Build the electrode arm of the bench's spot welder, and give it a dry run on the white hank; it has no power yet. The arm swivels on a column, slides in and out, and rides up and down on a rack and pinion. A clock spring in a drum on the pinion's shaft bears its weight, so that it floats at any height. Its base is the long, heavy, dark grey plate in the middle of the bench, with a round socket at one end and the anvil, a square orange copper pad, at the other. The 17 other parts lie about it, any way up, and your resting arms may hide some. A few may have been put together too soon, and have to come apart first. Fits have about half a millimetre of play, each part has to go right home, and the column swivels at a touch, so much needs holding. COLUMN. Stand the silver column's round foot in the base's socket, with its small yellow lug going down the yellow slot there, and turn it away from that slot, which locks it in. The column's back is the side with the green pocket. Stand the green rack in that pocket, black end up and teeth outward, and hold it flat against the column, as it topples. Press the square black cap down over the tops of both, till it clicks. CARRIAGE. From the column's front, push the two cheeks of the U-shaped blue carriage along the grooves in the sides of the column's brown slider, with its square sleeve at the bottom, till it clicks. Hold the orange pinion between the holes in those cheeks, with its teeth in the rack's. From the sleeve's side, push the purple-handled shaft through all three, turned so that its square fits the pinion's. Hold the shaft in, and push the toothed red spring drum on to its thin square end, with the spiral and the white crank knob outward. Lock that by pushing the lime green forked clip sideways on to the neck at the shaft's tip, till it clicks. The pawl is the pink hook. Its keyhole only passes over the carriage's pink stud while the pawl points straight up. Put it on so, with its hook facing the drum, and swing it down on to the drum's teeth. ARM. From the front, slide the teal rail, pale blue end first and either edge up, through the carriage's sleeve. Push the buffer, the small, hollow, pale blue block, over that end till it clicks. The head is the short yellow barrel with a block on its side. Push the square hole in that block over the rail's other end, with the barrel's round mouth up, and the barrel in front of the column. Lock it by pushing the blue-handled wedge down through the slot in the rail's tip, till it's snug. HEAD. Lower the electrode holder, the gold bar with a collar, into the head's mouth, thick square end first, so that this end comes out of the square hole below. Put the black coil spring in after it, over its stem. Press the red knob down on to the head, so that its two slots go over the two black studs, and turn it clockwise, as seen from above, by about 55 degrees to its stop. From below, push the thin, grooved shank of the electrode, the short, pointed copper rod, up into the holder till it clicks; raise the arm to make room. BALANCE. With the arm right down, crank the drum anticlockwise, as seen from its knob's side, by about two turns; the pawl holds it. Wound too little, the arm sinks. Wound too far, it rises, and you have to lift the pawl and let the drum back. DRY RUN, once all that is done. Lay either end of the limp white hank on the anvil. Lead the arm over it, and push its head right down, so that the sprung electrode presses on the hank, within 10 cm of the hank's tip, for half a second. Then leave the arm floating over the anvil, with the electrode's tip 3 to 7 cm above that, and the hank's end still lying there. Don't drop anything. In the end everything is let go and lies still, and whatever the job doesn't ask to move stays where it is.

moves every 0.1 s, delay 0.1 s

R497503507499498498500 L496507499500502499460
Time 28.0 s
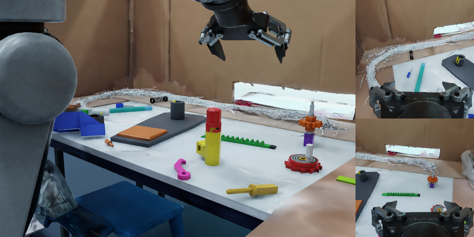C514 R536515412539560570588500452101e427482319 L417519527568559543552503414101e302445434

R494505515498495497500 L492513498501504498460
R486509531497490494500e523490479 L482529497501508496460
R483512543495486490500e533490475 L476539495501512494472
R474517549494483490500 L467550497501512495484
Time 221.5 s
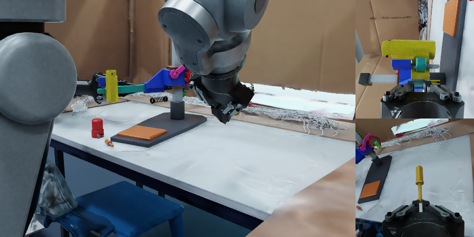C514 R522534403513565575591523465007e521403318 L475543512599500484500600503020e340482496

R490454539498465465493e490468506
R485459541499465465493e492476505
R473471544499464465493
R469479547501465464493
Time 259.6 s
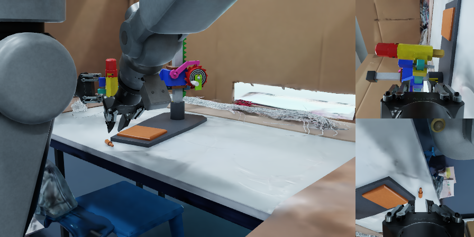C514 R464558450464570562414499450023e530463337 L464543514599499485501600502038e341471507

hold
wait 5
R497506505 L510500498502500501500
R494512510 L519500497503501501500
R493517513 L525496495
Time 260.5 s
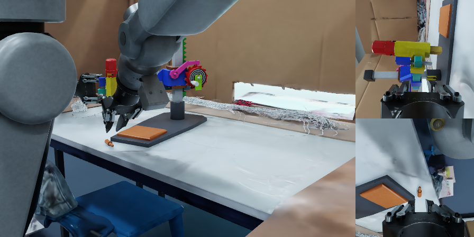C514 R462560452463569562414499449023e530466339 L467544514599501484500600504038e342472508

R493519513 L525498495
R494518511 L518499496
R496516509 L512498498
R498512506e503505513 L505499499
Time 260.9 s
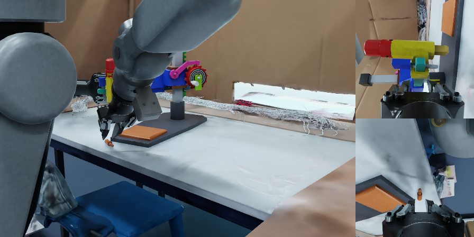C514 R459565457463569562414499449023e529472344 L474543513599501484500600504038e344474508

R499508503e504501511 L503499500
R501504502500500499477 L502499500500499500462
R501501501500500500477 L501499500500499500462
R501501500500500500487 L500499499500500500474
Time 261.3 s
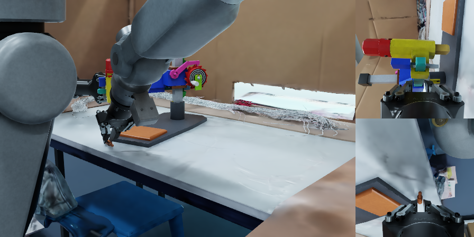C514 R459568458463570561414499449012e529474347 L475543513599501484500600505023e345474508

R502501500500500500490 L500500499500500500481
R502501500500500500490 L500500499500500500481
R502501500500500500490 L500500499500500500481
L500497499
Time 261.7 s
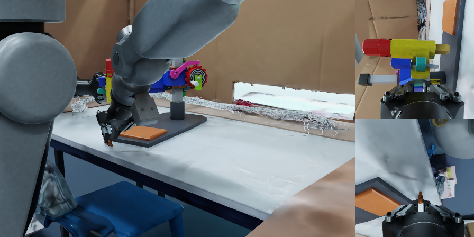C514 R459568459463570561414499449011e530474347 L475543513599501484500600505020e345474508

L500495499
L500489499
L501483500
L502477500
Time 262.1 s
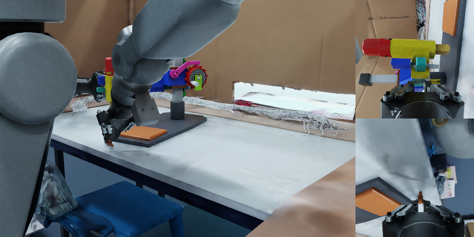C514 R459568459463570561414499449011e530473348 L475542512599502484498600505020e343472509

L503474501
Re505496505 L504473501
Re505496506 L504474501
L504474501
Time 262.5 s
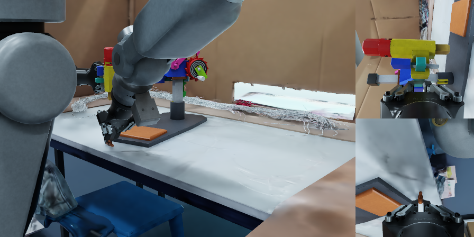C514 R459568459463570561414499449011e530473348 L474534512599503484498600505020e339466510

L504473501
L504474501
L504474501e492492498
L504479501e494495497
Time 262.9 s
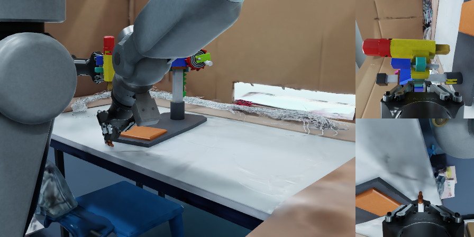C514 R459568459463570561414499449011e531473349 L474528512599503484498600505020e337463510

L504483502
Re504497505 L503488501
Re504497505 L503490501
L503492501
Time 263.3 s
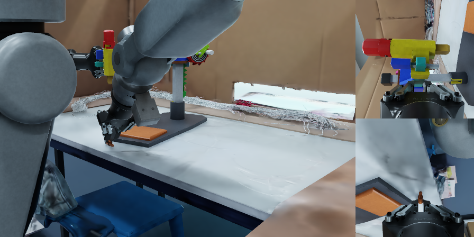C514 R459568459463570561414499449011e531472349 L474525512599503484498600505020e335461509

L503493501
L503493502
L503493501
L503494501
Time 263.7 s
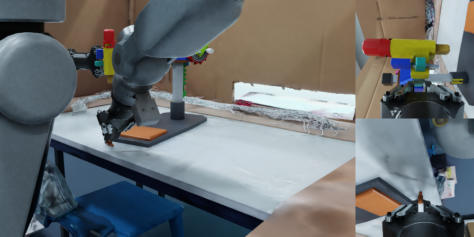C514 R459568459463570561414499449011e532472350 L474524512599502484499600505020e335461509

L503495501
L502497501
L501498501
L501498501
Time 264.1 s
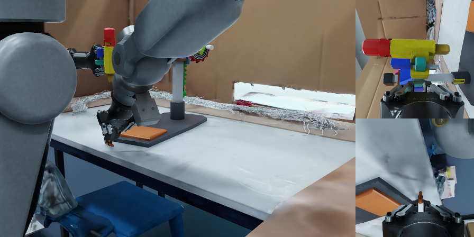C514 R459568459463570561414499449011e532472350 L475523512599501484500600505020e335461509

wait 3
R500496500
R500492500
R499484504497506504490
R497477510493511508490
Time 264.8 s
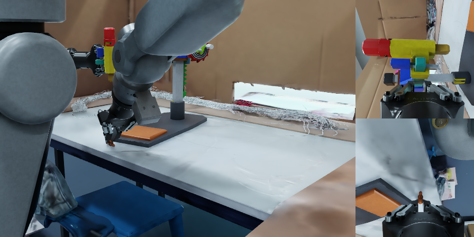C514 R460567458464571560413497451011e532472350 L475523512599501484500600505020e335461509

R494478519486519516490
R493481526481527522490
R494482532479532524490
R495484531477534525490
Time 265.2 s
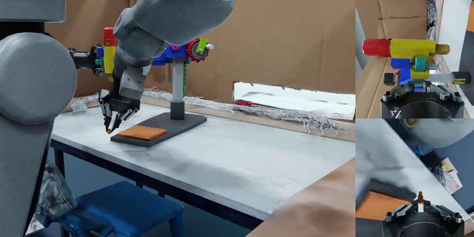C514 R459561464465577553407466487011e529477353 L475523512599501484500600505020e335461509

R497486532475534526490e487526531
R498487532474535527490e490521536
R500487535473538527490
R500487535473538527490
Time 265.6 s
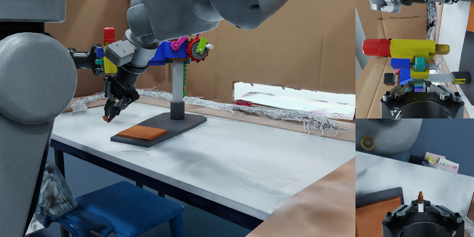C514 R456556477457581539440442555011e522489365 L475523512599501484500600505020e335461509

R501488534474536526490
R502490532474535525490
R501490532474535525490
R501491531474535525490
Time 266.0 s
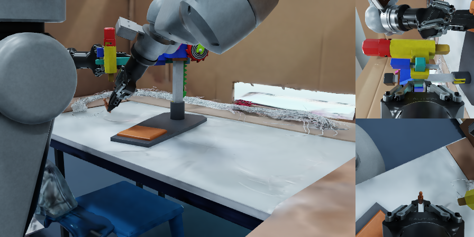C514 R456552488446577533493457590011e516496376 L475523512599501484500600505020e335461509

R501490526477531522490
R500489521481526519490
R500490514489516512490
R500492508495508506490
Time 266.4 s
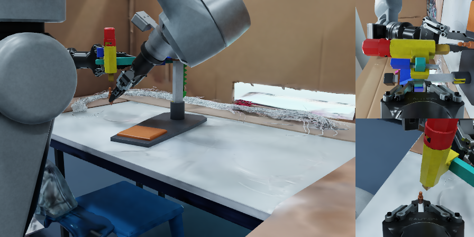C514 R456548498438570534539491591010e509500383 L475523512599501484500600505020e335461509

R500494504498503502490e505497503
R499496502e506496502
R501499502
R500498502
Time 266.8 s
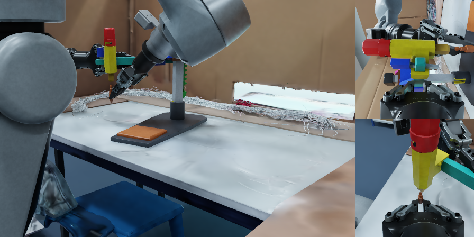C514 R456547499437570534543496590011e509500383 L475523512599501484500600505020e335461509

R500497502
R500497502
R500498501
hold
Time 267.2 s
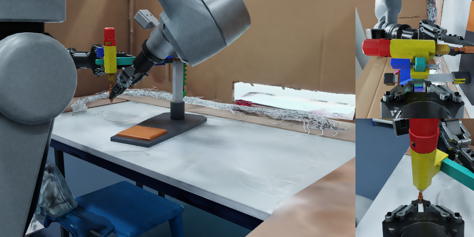C514 R456547499437570534544495590011e509500384 L475523512599501484500600505020e335461509

hold
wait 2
R500498500
R500496500500499501490
R500494500
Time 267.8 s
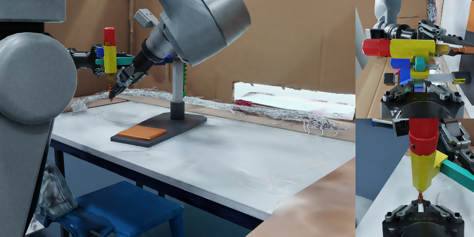C514 R456546499437569534544496590011e510500384 L475523512599501484500600505020e335461509

R501495500
R500496500e509494500
R501496500e511493500
R501498499
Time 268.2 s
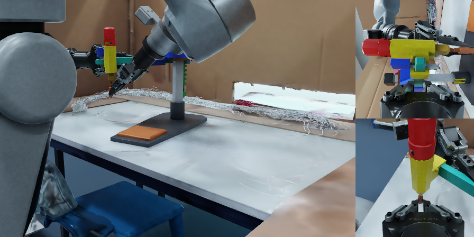C514 R456544499436569534543496590011e511499384 L475523512599501484500600505020e335461509

R500498499
hold
hold
hold
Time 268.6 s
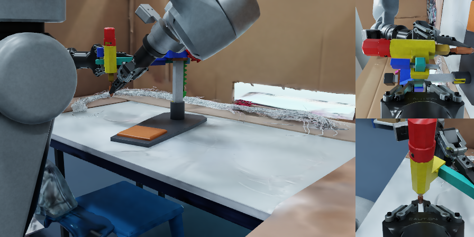C514 R456543499436569534543496590011e513498384 L475523512599501484500600505020e335461509

hold
R500497500
R499493500
R500492500
R500492500
R500492500
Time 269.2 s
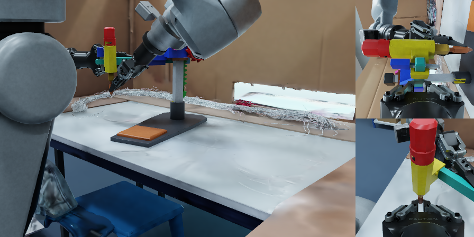C514 R457542499436569533543496590011e514497384 L475523512599501484500600505020e335461509

R500492501e508494499
R499492501e509494499
R499492502 L500502499
R498493502 L500503499
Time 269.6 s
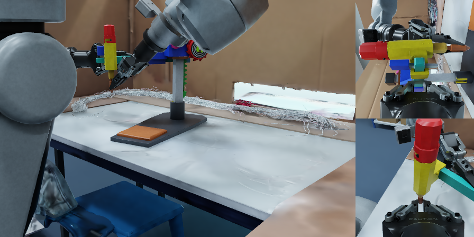C514 R457540498436570533543496590011e515496384 L475522513599500484501600505020e335461510

R498494502 L500504499
R498498502 L500504499
R498501502 L499504499
R498501502 L499504499
R498500502 L499504499
